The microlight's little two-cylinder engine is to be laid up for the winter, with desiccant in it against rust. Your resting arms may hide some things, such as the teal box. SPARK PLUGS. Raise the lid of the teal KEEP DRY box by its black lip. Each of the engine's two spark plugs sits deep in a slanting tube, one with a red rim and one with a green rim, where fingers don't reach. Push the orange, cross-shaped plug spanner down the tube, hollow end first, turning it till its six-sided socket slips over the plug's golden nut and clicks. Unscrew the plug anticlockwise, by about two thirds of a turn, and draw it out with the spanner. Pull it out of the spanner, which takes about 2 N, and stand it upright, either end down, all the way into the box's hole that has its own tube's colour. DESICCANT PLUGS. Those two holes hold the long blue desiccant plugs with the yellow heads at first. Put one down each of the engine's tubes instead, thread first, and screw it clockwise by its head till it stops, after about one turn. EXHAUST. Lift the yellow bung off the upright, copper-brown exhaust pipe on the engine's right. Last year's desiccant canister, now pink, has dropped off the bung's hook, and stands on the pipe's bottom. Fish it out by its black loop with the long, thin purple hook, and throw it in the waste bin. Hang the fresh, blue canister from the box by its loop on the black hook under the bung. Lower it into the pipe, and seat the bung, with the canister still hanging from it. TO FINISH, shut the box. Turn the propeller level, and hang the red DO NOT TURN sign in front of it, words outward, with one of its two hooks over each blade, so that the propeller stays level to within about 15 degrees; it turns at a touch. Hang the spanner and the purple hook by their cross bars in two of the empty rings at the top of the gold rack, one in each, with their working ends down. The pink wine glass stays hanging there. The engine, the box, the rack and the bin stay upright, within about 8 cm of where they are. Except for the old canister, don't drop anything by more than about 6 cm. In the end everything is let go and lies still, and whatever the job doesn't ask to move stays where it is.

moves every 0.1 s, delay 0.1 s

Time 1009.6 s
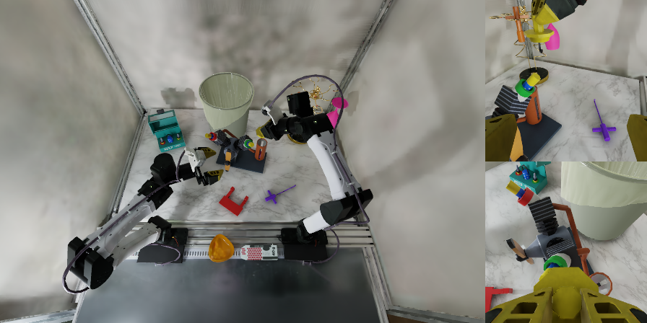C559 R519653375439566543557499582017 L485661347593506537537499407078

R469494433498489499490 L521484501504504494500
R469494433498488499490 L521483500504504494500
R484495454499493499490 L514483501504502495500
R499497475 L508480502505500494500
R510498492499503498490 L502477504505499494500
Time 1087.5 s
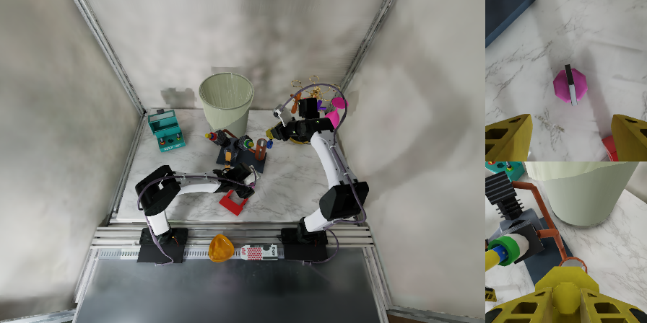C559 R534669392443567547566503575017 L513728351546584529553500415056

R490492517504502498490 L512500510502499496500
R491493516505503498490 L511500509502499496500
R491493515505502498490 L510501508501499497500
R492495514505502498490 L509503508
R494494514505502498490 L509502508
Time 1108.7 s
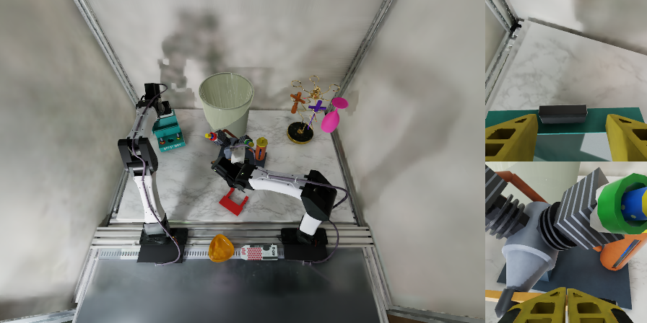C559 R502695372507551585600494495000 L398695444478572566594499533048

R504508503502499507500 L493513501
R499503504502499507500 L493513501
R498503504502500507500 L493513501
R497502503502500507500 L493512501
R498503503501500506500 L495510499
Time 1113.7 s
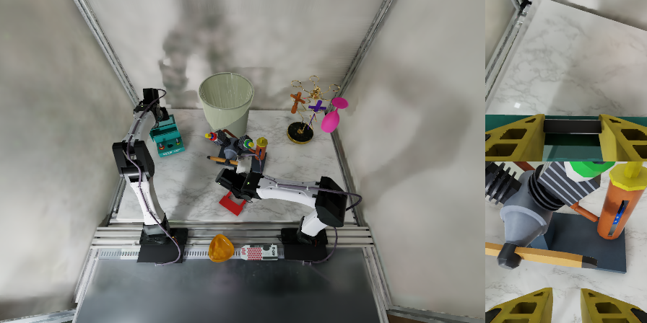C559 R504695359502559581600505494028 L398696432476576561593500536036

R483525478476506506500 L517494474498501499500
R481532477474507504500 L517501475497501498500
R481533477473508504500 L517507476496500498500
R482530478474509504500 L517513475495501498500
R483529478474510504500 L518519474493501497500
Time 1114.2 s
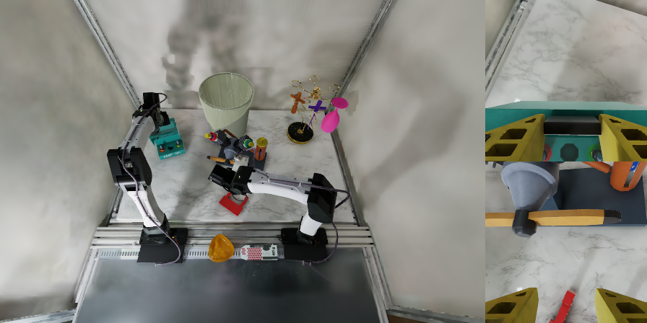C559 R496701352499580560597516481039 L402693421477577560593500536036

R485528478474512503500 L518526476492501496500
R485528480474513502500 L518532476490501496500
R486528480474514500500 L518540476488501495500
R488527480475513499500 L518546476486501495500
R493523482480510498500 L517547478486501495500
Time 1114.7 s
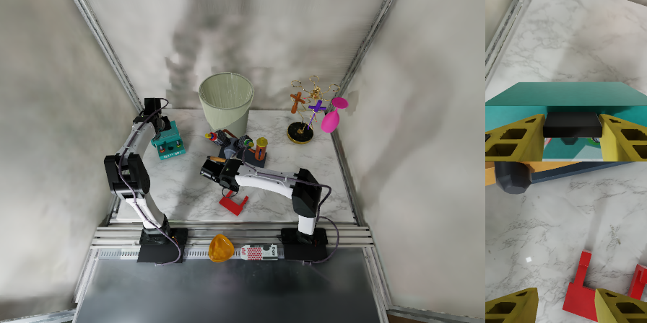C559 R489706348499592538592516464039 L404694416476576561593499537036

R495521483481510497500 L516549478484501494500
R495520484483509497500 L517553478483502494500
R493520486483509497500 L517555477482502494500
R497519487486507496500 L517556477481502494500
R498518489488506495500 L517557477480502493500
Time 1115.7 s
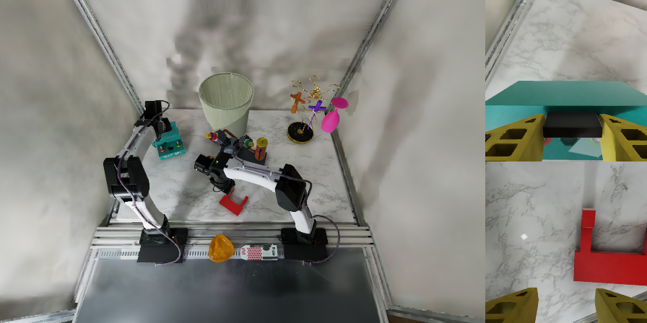C559 R483713343499599512582507443039 L404694415475573563593499537036

R502514493493502495500 L517564475478502493500
R503512494494500495500 L517564475478502493500
R503512494495500494500 L517564475477502492500
R503512495495500494500 L517564475477502492500
R503512495496500494500 L517564475477502492500
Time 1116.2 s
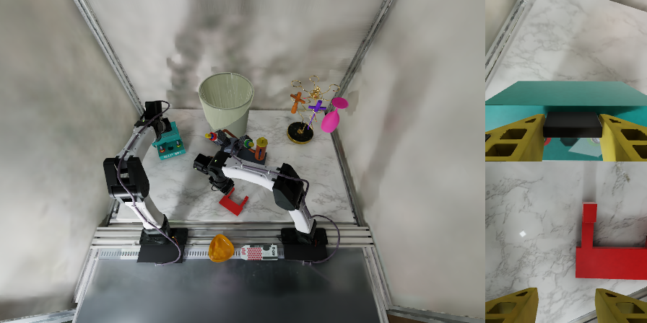C559 R482713342500600509581506442039 L404694414475573564593499537036

R504511496496500495500 L517564475477502492500
R504507496497500497500 L517564475477502492500
R502502498 L517564475477502492500
L517564475477502492500
L517564475477502492500
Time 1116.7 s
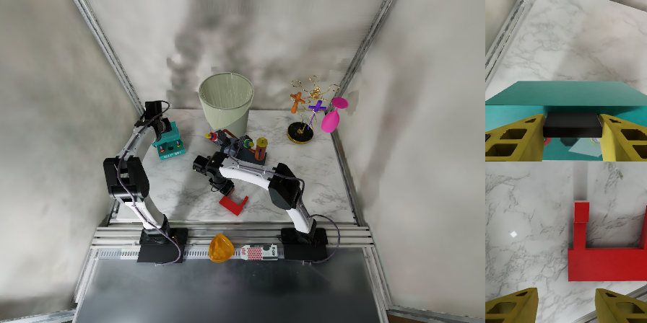C559 R483716341504600505581500442039 L404694414475573564593499537036

L517564475477502492500
L517564475477502492500
L514553480482502494500
L510542485487502497500
L507529492494501499500
L503517499499501501500
L500506504505500502500
L498494509511500504500
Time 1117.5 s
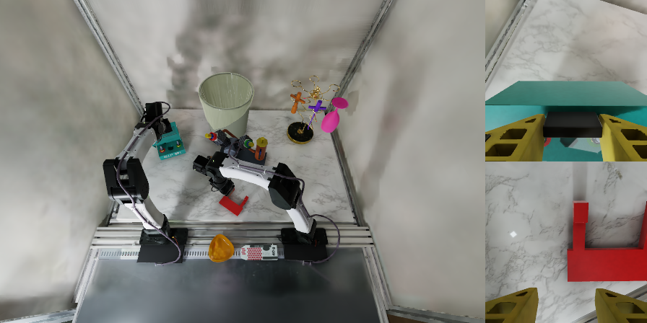C559 R483716341504600505581500442039 L404694414474571566593499537036

L500494505515500505500
L503494501518500506500
L505493498520500507500
L505492498521499508500
L505492497521499508500
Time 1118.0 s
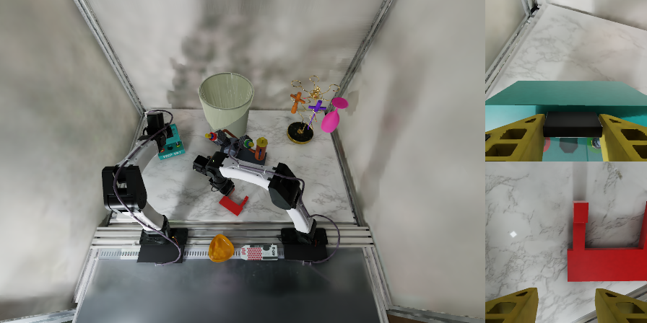C559 R483716341504600505581500442039 L405695410471557577593499537036

L505492497521499508500
L506496495520499507500
L506500493518499506500
L507506491514499505500
L507511490510499504500
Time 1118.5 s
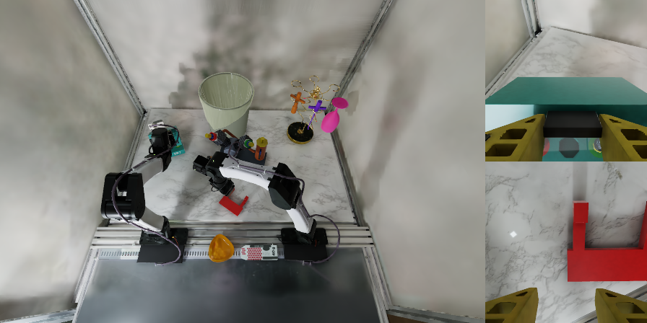C559 R483716341504600505581500442039 L407697405467540586593499536036

L507511491506499503500
L506510492505499502500
L505507494504499501500
L505506495505500501500
L505506496505500501500
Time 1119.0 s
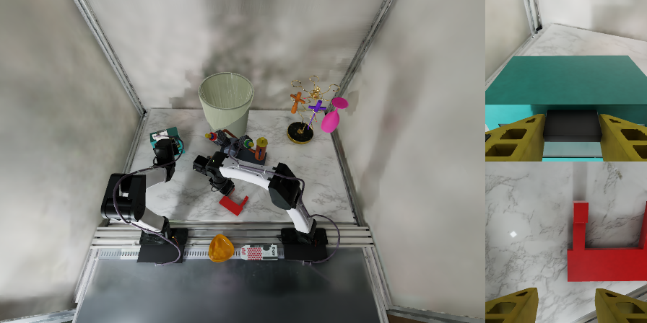C559 R483716341504600505581500442039 L409704399466535587593500536036

L506508496505500501500
L505505500504499500500
L505506501504500500500
L505508502503500500500
L505508502
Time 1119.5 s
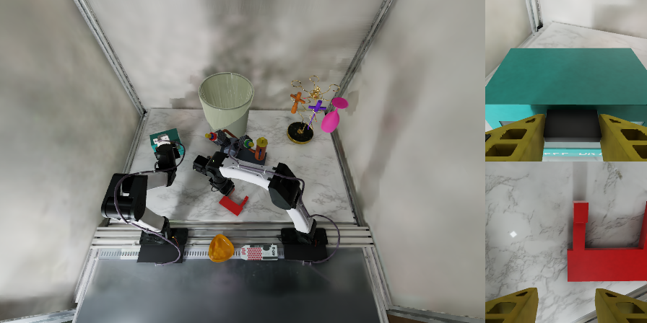C559 R483716341504600505581500442039 L410706397466533588593499537036

L505509502
L505510501501500500500
L506512501500500500500
L506514500499501500500
L506514500498501500500
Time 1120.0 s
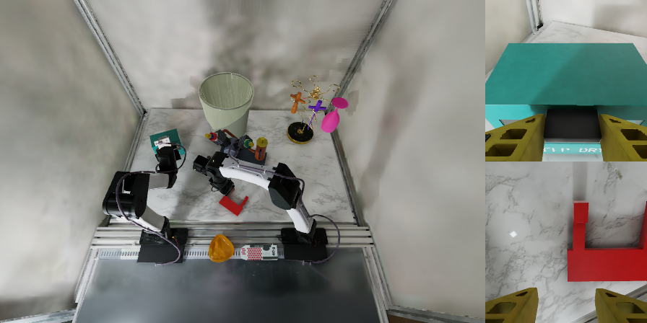C559 R483716341504600505581500442039 L410708396465532588593500537036

L505512501
L505511501
L505511501
L505511501
L505511501
L505511501
L505511501
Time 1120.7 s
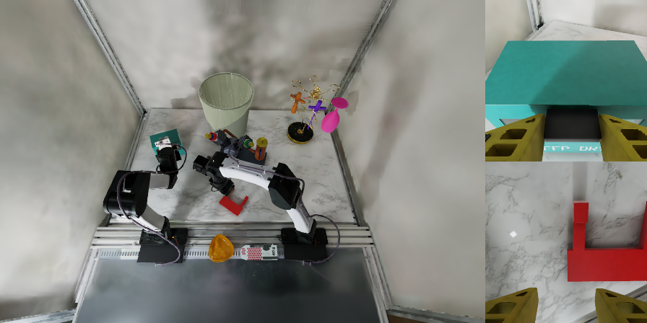C559 R483716341504600505581500442039 L410709396464531588593500538036

L505510500
L504510500497501500500
L503510499496501500500
L503510499496502500500
L503509498496502500500
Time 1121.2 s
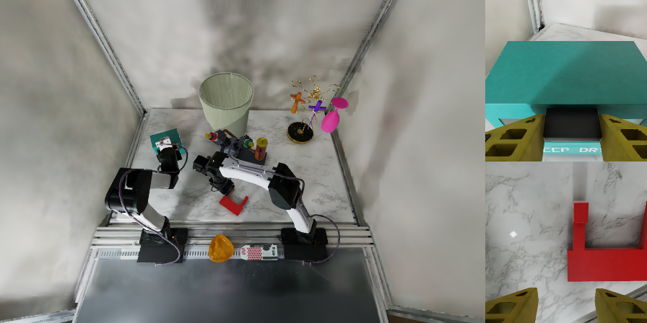C559 R483716341504600505581500442039 L411709396463530588592499538036

L503509498496502500500
L503509498496502500514
L503509498496502500514
L501503500498501499508
L499489504504500499500
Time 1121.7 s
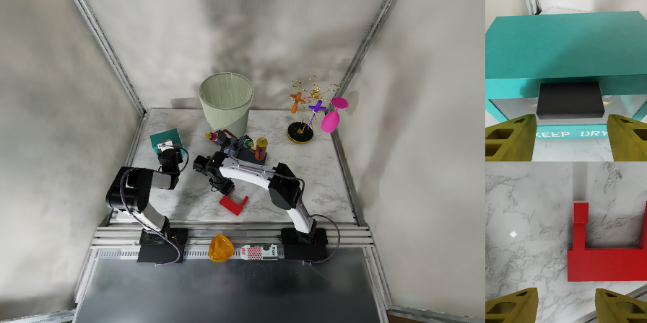C559 R483716341504600505581500442039 L412715395466537586593502536049

L499484506506499499500
L498483505506499500500
R500506500499499502500 L501481497505499500500
R501512501497499504500 L503478489504499500500
R502517501496498505500 L510483481499503501500
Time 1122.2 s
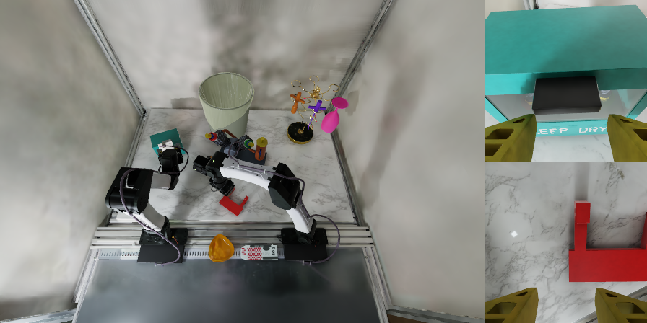C559 R483718341504600505581500441039 L413712394467535588594501535049

R502516501495498507500 L514496473491506502500
R500512501495497508500 L516503473486512504491
R499509500495497509500 L517504475484517505491
R500507500496497509500 L517503477484522506490
R501507500496498509500 L518504479483525507495
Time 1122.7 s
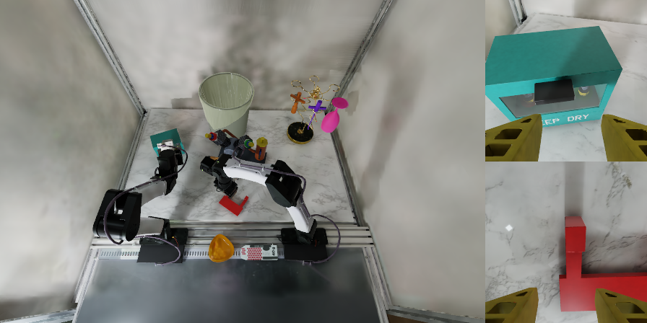C559 R487727343501600498581498441039 L418704388477538590597502524040

R501507500497498507500 L517502482484526507500
R501507500497498507500 L518498485486527506500
R499506499498498506500 L520490488489528504500
R498506498499498505500 L521485488491529503500
R496504498500498504500 L522484487493530502500
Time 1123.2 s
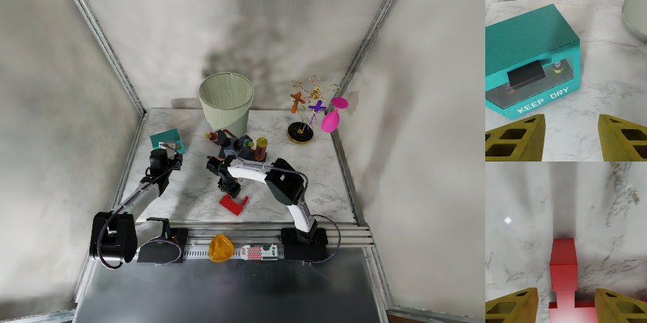C559 R489734343497600493581498441039 L425702382504552585599507491037

R495504497500499504500 L523483485495531502500
R497506496 L523483484496531500500
R500508494499499501500 L524481484498531499500
R500505494 L523479485501531497500
R499502495 L523479485502529497500
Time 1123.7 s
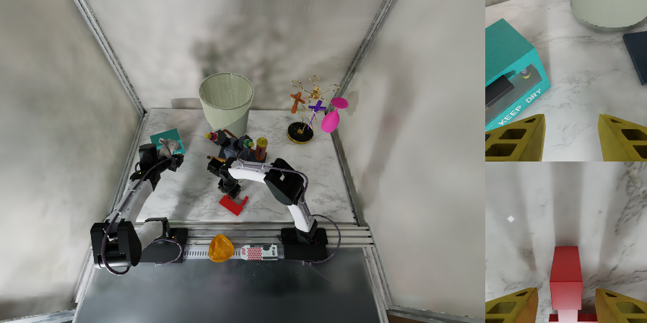C559 R489736343496600494581500441039 L430697378529556578593504463037

R499502495 L519483487503524497500
R500502495 L518485488503521497500
R500502495 L514487489503518496500
R500502494 L512487491503516496500
R500502495 L510488493503515497500
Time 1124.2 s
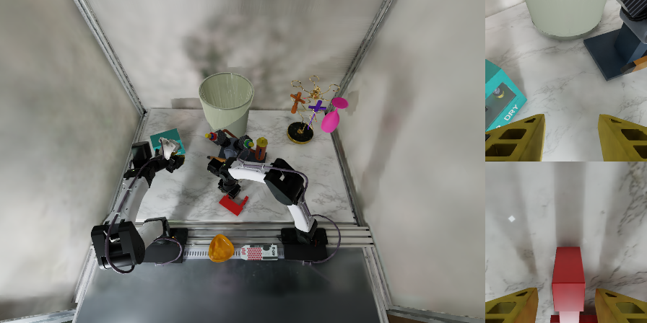C559 R489736343495600494581501441039 L436692374550551570581501441037

R500501497 L509490494503513497500
R500500498 L507490495503512497500
R500500498 L505488496503512496500
R500500498 L504487498503511496500
R500500498 L503489498502509497500
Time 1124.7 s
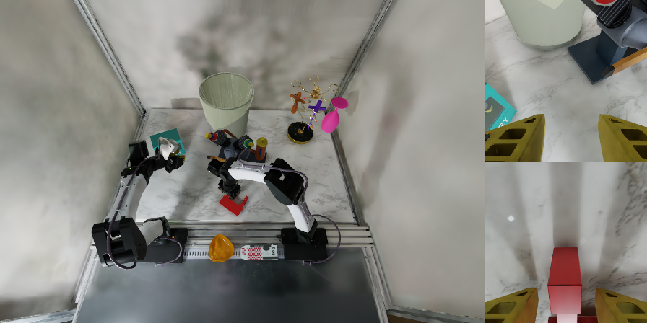C559 R489737343495600494581500441039 L437689373559548565574500433037

R500500498 L504493497502507498500
R500500498 L503495497501505499500
L502496497501503499500
L501496498
L500496499
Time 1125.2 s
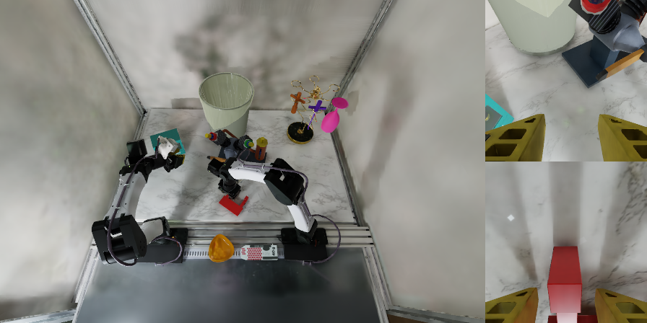C559 R489737343495600494581500441039 L438688372563546563571500429037

L500497499
hold
hold
hold
hold
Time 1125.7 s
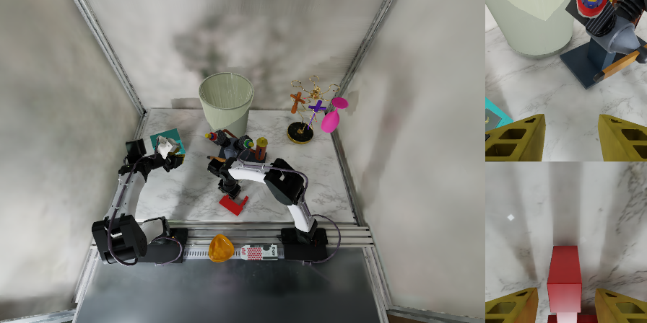C559 R489737343495600493581500441039 L438687372564545562570500428037

hold
R501500499500500500460
R501500500500499500460
R501500501500499500483
R500500502501500499487
R500500502501500499487
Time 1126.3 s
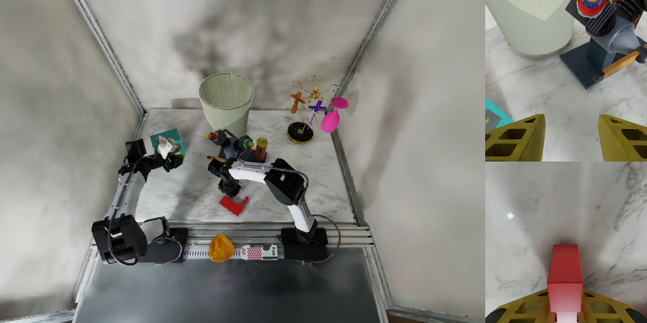C559 R489737342494600493581500442013 L438687372564545562570500428037

R500500501500500499487
R502488500
R503475499
R496463501501498503490
R488451504502497508490
R482442506505494519490
R483439504507492526490
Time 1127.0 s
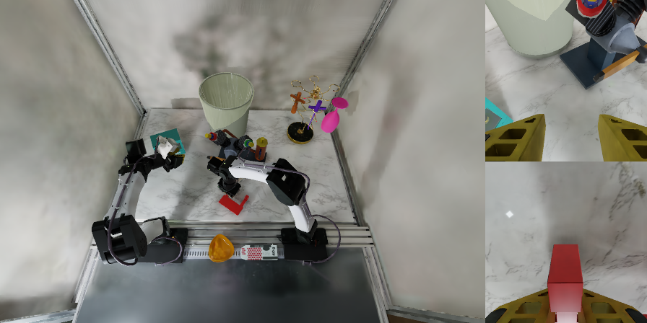C559 R487729342490599493583504444013 L438687372564545562570500428037

R488445502508490531490
R488454502509489535490
R485462508511488537490 L508503494494505499500
R479463512514487539490 L517505488489509497500
R472460514517486540490 L524505483484513495500
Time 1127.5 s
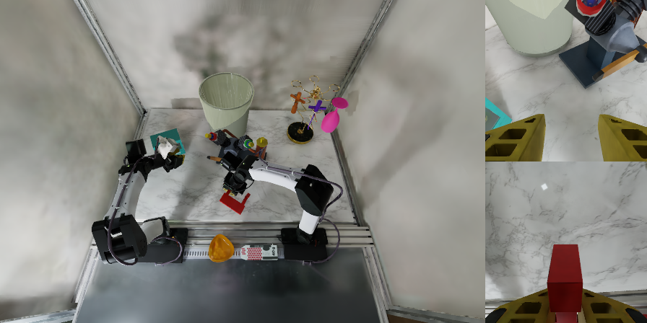C559 R489717339462593495583531454013 L438688372565546561569497428037

R469456515520485541490 L530502479483516494500
R470452515523484541490 L532501478483517494500
R472450515524484541490 L532500477483517493500
R476446513526484540490 L532500477483517493500
R479442511528484540490 L531500478483517493500
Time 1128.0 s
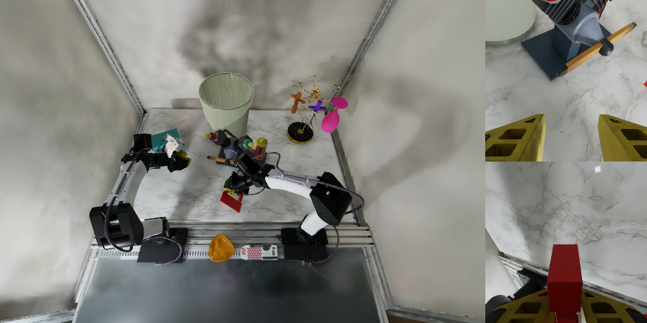C559 R485712339429571499569568475014 L448690367576553537556477420037

R483439507531484540490 L531499478483516493500
R487436505533484539490 L530498477483516493500
R491435502535484538490 L531497476483515493500
R495433500536484538490 L531497477482515493500
R498434496537484537490 L531497476481515493500
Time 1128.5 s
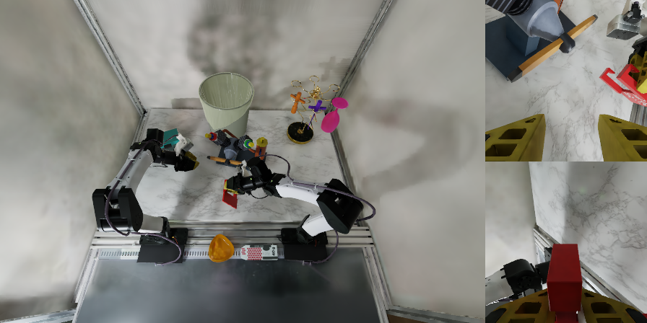C559 R485704338410543500543590505014 L458691362583554513540459418037

R501434494539484536490 L530496477481515493500
R502434493541485535490 L529496476481514493500
R503435492542486534490 L529495475480514493500
R503437492543486533490 L529496477481513494500
R503441493543487532490 L529497480482513495500
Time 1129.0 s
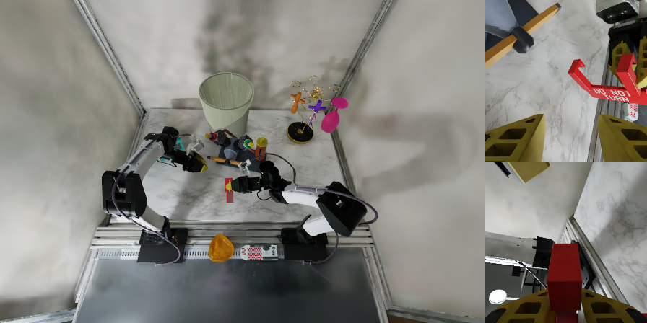C559 R487694335402518495515592536014 L467692357586551491526443422037

R501453497539489527490 L521496484487509496500
R501467499533491523490 L513494487490506496500
R501473500525494517490 L506493490493503497500
R502475500519497513490 L505493491494502497500
R503475499516498511490 L505494492495502497500
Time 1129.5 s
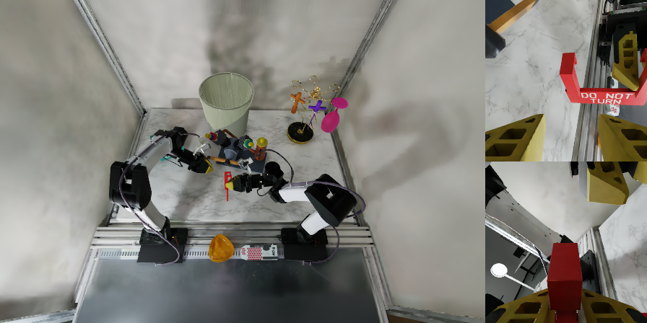C559 R486687334401500486491579561014 L473692355585548480519435426037

R502478501513499509490 L505495492495502497500
R502480502511500508490 L504496493496502498500
R502482503510501508490 L503497495497502498500
R502483503508501507490 L501498497
R501486502507501506490
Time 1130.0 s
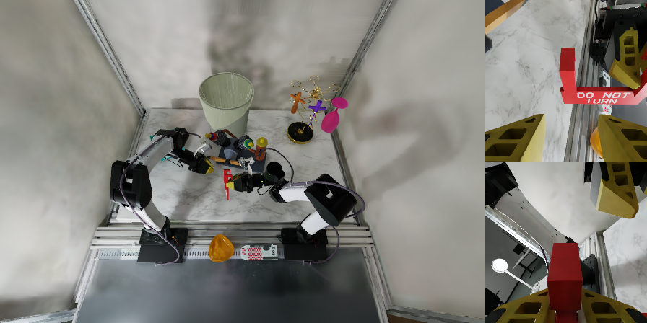C559 R487684334401496484487573567014 L474691353586545477517432429037

R500491501504500504490
R499494501502500502490
R499497501
R499500502
R499500502
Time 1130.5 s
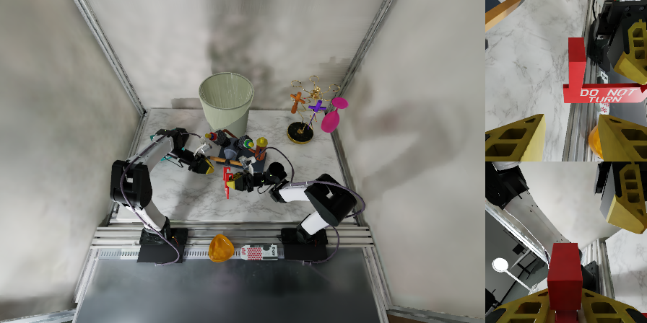C559 R487681334402493484484569570014 L474691352586545476516431429037

R499500502
hold
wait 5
L508504499501499501500
L516507497502498501500
L522510495502498500500
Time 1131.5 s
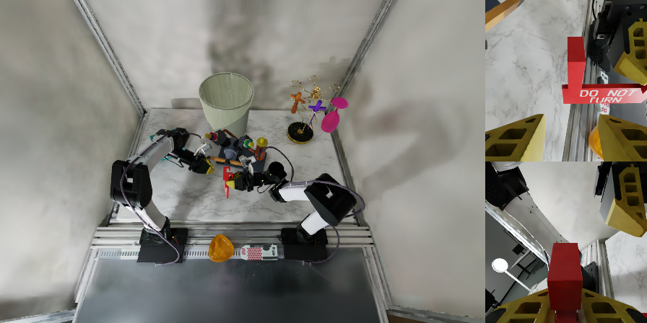C559 R487681334402493484484569571014 L475691352586545475515431429037

L521509494502497500500
L516504499504496500500
L513502501504496499500
L511502502504496499500
L509503501503497500500
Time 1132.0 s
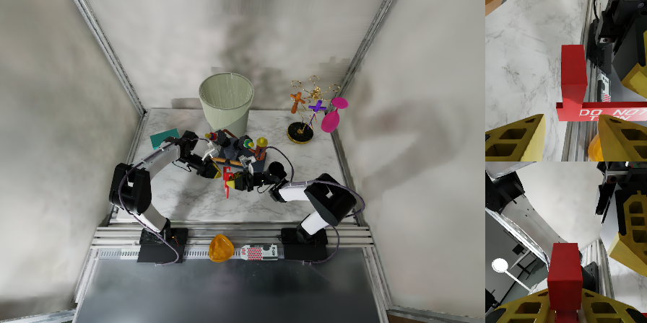C559 R487681334402493484484569571014 L482695349586545475516431430037

L508503500503497500500
L507502499503498500500
L506503498503498500500
L505502498504498500500
L503501499504498500500
